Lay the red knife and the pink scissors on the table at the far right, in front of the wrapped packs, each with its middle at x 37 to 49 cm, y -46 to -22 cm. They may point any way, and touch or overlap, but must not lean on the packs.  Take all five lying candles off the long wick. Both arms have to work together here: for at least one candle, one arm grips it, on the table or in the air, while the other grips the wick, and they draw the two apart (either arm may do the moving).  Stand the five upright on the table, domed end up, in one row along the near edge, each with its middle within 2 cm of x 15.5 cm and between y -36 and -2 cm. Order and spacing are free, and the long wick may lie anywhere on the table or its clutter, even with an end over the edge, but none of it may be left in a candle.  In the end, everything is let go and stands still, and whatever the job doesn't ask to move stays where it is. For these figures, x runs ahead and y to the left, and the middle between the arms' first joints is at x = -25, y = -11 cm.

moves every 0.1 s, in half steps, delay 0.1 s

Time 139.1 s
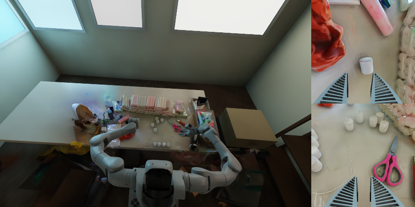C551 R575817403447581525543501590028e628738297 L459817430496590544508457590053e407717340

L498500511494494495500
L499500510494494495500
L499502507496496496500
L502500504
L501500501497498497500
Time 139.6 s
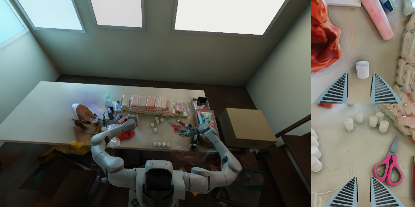C551 R575817403447581525543501590028e628738297 L457817432497592540502460592053e408716341

L500500503494496498500
L500500506494496498500
L502498507497496497500
L502500504497498497500
L503500503497498497500
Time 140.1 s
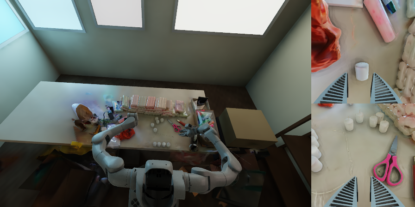C551 R575817403447581525543501590028e628738297 L456818433497593536497464593053e409716343

L502500504497498497500
L502500504497496497500
L502500504497496497500
L503500503497498497500
L500500503497498497500
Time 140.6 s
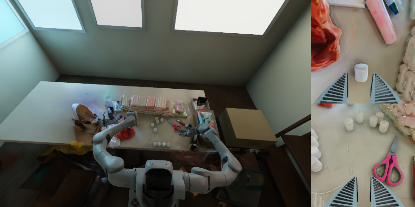C551 R575817403447581525543501590028e628738297 L455818434497594534494466594053e410716343

L502498504496498496500
L502498504496498496500
L502498504497498497500
L504500501
L506500500
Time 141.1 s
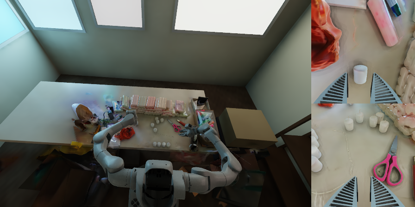C551 R575817403447581525543501590028e628738297 L454818435498595531491469594053e411715344

L506498500
L506498500
L506500500
hold
hold
hold
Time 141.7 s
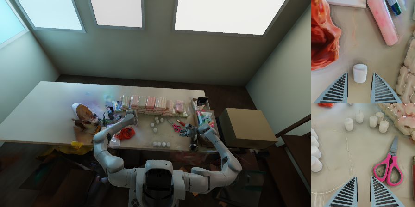C551 R575817403447581525543501590028e628738297 L455818435499595531491469595053e412715345

hold
L501508501499500499500
L502514504497500497500
L503518505496500496500
L502516507
L502514507497500497500
L503512505
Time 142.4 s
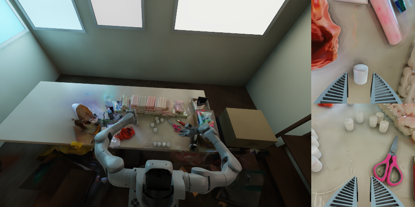C551 R575817403447581525543501590028e628738297 L456822436501596528490472596053e413716345

L503510505499500499500e506516500
L503510505e507518498
L500516497497502500500
L499510499
L497506503
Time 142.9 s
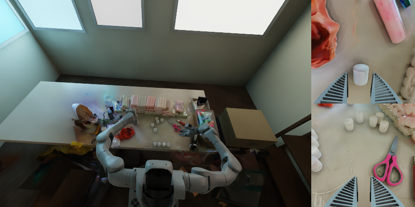C551 R575817403447581525543501590028e628738297 L456824437503596526490474596053e415719346

L499508504
L499508504
L499506504
L499506504
L499506504
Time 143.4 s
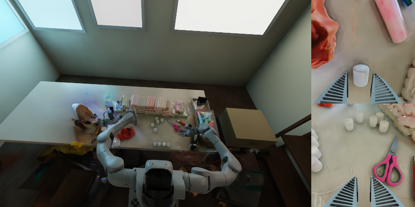C551 R575817403447581525543501590028e628738297 L456825437503596526490474596053e416719346

L497506503
L497508503
L497508503
L497506503
L497506503
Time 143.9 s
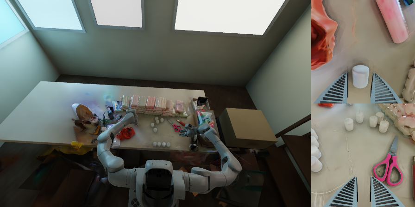C551 R575817403447581525543501590028e628738297 L456827437503596526490474596053e416720346

L499508504e503514497
L500508503e503514497
L501510496
L499506499500500500495
L496502502500500500495
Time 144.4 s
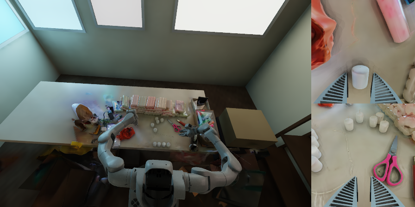C551 R575817403447581525543501590028e628738297 L457828438503596526490474596051e417721346

L496500502500500500490
L499500501500500500490
L499500501500500500490
L499500501500500500490
L500500500500500500490
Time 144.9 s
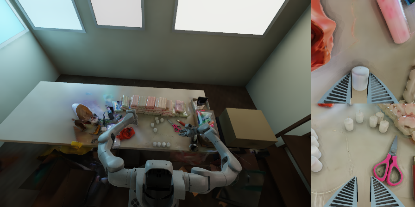C551 R575817403447581525543501590028e628738297 L456828438503596526490474596035e417721346

L500500500500500500495
L500500500500500500495
L500500500500500500495
L500500500500500500505
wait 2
L505490497503502503500
L512478495506504502500
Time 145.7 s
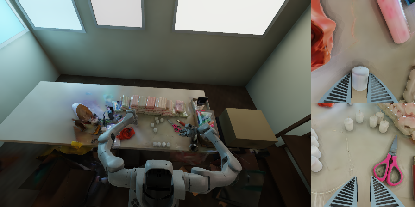C551 R575817403447581525543501590028e628738297 L457827438503596527491473596035e416721346

L510474495504504504500
L503484497
L504482496512512508500
L511482488521522513500
L503492487513516509500
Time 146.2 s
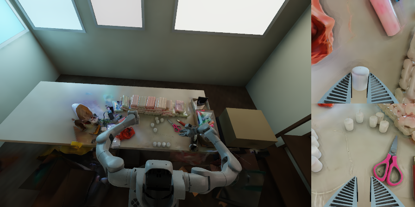C551 R575817403447581525543501590028e628738297 L461822436501593536502464593035e413720344

L505494486513514509500
L508488488519520514500
L509492484515518510500e481486488
L508490485513516509500e481482491
L506478490518518510500
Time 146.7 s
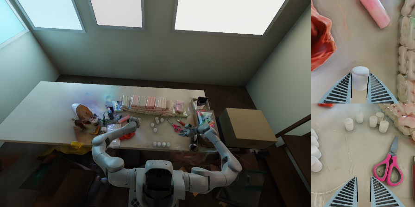C551 R575817403447581525543501590028e628738297 L463820432499589546520455587035e408720340

L509482490518516510500
L509490484516516509500
L513490479516518509500e487488494
L511492478515518510500e490484496
L511476491518516510500
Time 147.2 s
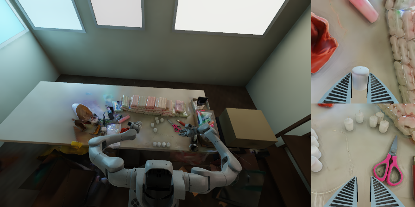C551 R575817403447581525543501590028e628738297 L467819426500581558538446575035e405718337

L513480488519516509500
L513488479518516510500
L506496484510510506500
L509496484509510505500
L513492482513514509500e497498497
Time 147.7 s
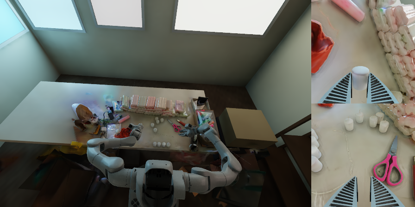C551 R575817403447581525543501590028e628738297 L470816423502574567550441564035e403719336

L514496475513516509500e499500499
L511484494513512503500
L509486490512512505500
L512492481513514509500
L515496474513516509500
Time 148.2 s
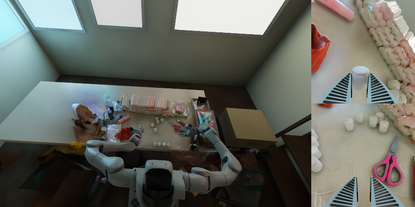C551 R575817403447581525543501590028e628738297 L473814417506566575563439548035e402720334

L512498481510512506500
L510498480510512506500
L514496478515514508500
L514500475515514508500
L509500481510510506500
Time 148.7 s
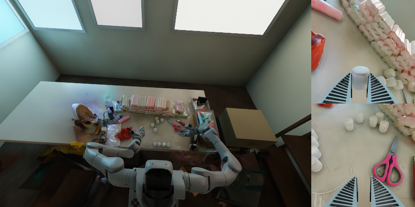C551 R575817403447581525543501590028e628738297 L477814412512557581572439532035e402723332

L510500480510512506500
L513500477512514508500
L513502474513516509500
L510502480509512508500
L509504478509512508500
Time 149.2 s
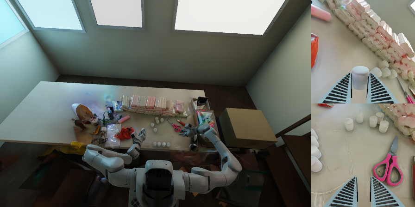C551 R575817403447581525543501590028e628738297 L480813406518550585579441518035e402727330

L511502475513516509500
L512506471513516509500
L509504478510512506500
L510504480510512506500
L513502477513516509500
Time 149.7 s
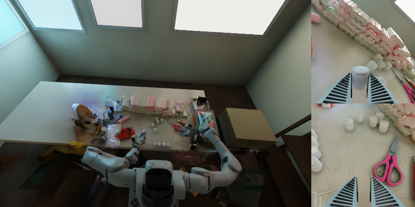C551 R575817403447581525543501590028e628738297 L483813401526542587584446501035e401730327

L515506471513516509500
L510506477509512508500
L510506477509512508500
L514504475513516509500
L514508472515518510500
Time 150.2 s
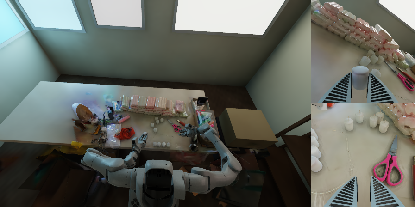C551 R575817403447581525543501590028e628738297 L486814395534534588587454484035e401733325

L510506480510512506500e495512482
L510508480510512506500e495512482
L514512469512516511500
L514512469513518512500
L515510471515520510500
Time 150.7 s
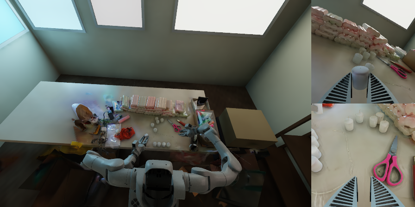C551 R575817403447581525543501590028e628738297 L489815390543527586587463468035e401736322

L515512471516522512500
L515510474515518510500
L514510475516518509500
L514508475518520510500
L511508478515518510500
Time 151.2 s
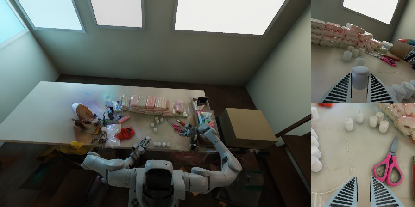C551 R575817403447581525543501590028e628738297 L493818384556520581583478448035e402738322

L512508481515518510500
L513508482516518509500
L512508484515516508500
L509506487509512505500
L509506490507512504500
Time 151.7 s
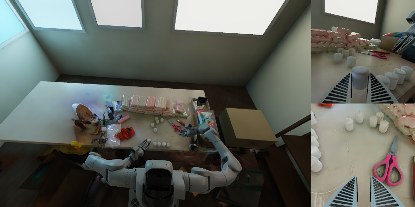C551 R575817403447581525543501590028e628738297 L495820380565516575576492436035e403740321

L511506488509512505500
L511506488510512506500e499508492
L508508488509510505500e501508490
L503516481506510505500
L505506488503506503500
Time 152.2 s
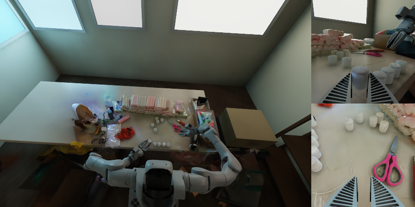C551 R575817403447581525543501590028e628738297 L496822378571513570570500429035e404742321

L505502494
L505504494
L505508494
L505506494
L505504494
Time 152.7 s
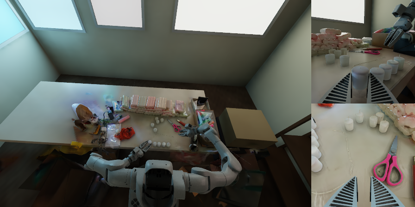C551 R575817403447581525543501590028e628738297 L497824378571514569570501428035e405743321

L504502496
L504502496
L504502496
L504504496
L503504497
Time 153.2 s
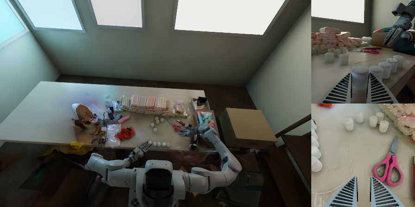C551 R575817403447581525543501590028e628738297 L497825377571513569570501428035e406744321

L503502497e498508487
L503502497e498506487
L501512487
L502510491
L504508496
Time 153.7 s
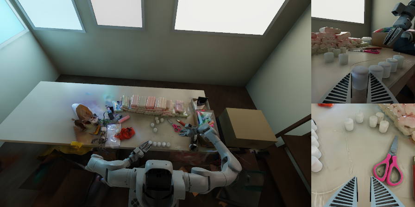C551 R575817403447581525543501590028e628738297 L498826377571513569570501428035e406745319

L503504497
hold
hold
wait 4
L501500499500500500520
L501500499500500500520
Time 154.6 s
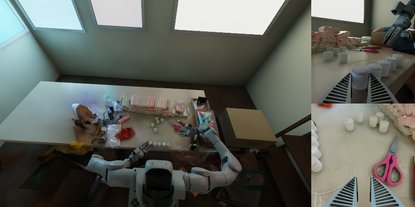C551 R575817403447581525543501590028e628738297 L498826377571513569570501428042e407746319

L501500499500500500512
hold
hold
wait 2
L494492495
L487484488
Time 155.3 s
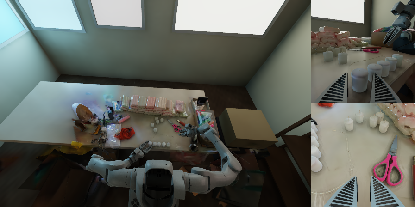C551 R575817403447581525543501590028e628738297 L498825376571513569569501428053e406745319

L481482488
L482480490
L484478491
L484478491
L485476492
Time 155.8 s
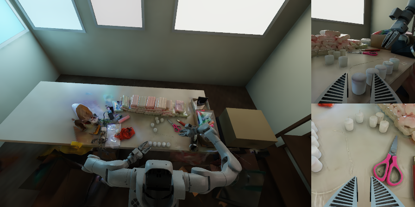C551 R575817403447581525543501590028e628738297 L495820373571513569569500428053e401740317

L487480494
L488480495
L490476496
L491474498
L491472498
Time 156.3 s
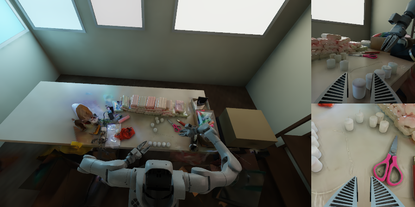C551 R575817403447581525543501590028e628738297 L493814372571513569570500428053e397735315

L491472495
L491474495
L494486498
hold
hold
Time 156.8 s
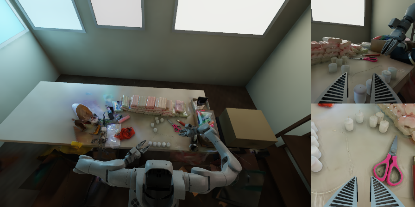C551 R575817403447581525543501590028e628738297 L492809371571513569570501429053e393730314

hold
hold
hold
hold
hold
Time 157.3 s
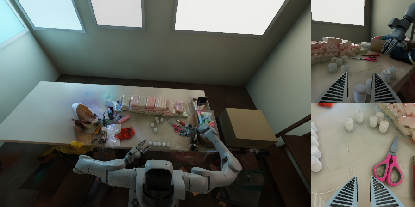C551 R575817403447581525543501590028e628738297 L492809371571513569570501428053e393730314

hold
hold
hold
hold
hold
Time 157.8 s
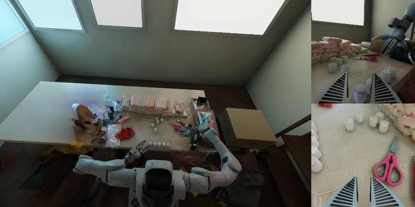C551 R575817403447581525543501590028e628738297 L492809371571513569570501428053e393730314

hold
hold
hold
hold
hold
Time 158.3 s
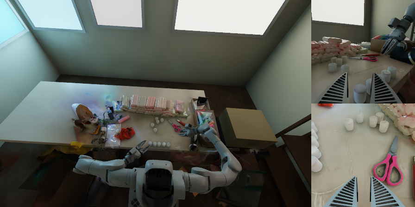C551 R575817403447581525543501590028e628738297 L492809371571513569570501428053e393730314

done
